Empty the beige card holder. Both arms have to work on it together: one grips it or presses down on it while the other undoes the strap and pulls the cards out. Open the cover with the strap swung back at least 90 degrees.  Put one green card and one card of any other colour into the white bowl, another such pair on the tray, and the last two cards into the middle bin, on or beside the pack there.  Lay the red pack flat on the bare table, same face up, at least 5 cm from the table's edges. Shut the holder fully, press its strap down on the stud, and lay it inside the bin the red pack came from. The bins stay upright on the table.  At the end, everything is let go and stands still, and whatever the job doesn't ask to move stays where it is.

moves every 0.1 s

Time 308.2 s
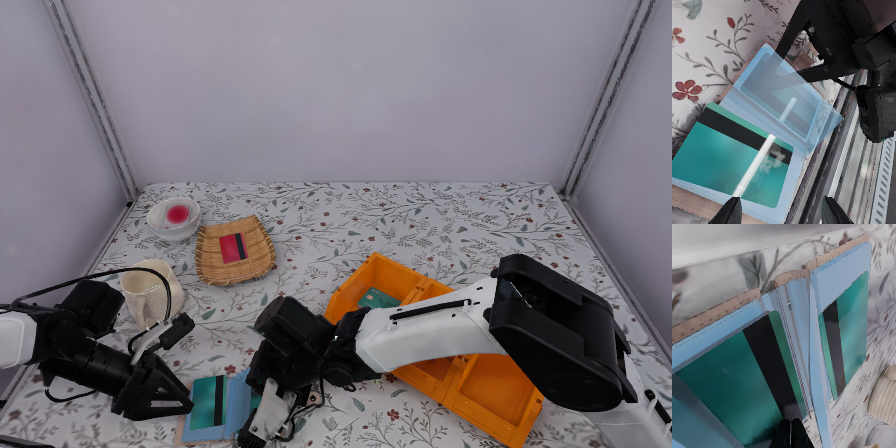C540 R460662340434573516429432515000 L442652328576565493541444428049

R506512501500500496500 L507503512525517506515
R506512501499500496500 L507503512525517506510
R506512500499501496500 L508503513526517506516
R506511500499501496500 L508504514526517506510
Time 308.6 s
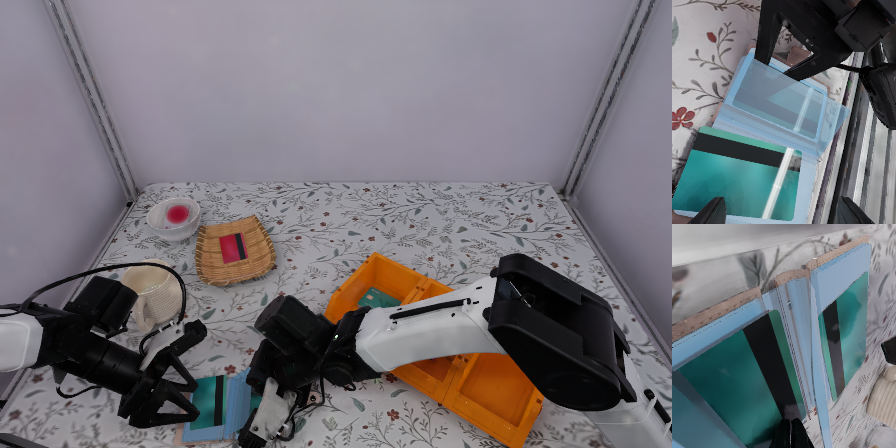C540 R460662340433573516429431514000 L444653329571570494530462413068

R506511499499501496500 L508504514525516506515
R506511499499501496500 L508504514523515505510
R506511499499501496500 L507504513520512504506
R506511499499501496500 L506505512519512504510
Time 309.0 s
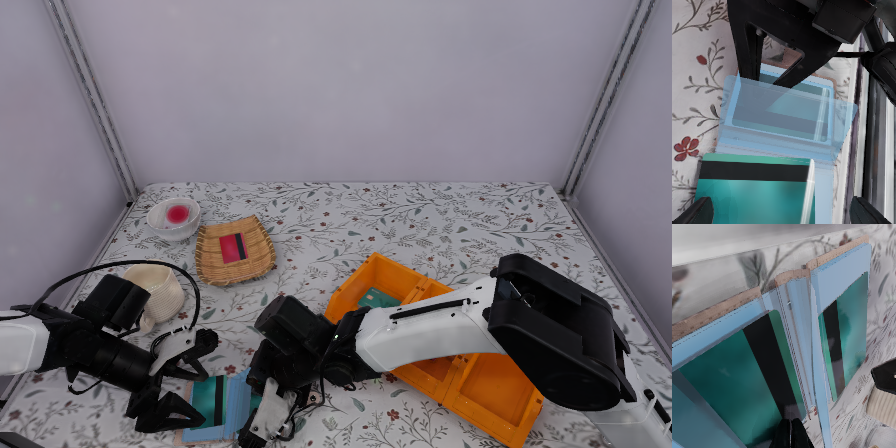C540 R460662340433573516429431514000 L446655331568573497518480404081

R506511499499501496500 L506505512519512504509
R506511499499501496500 L506506510517511504506
R506511499499501496500 L504505508513508504500
R506511499499501496500 L502504506508505502500
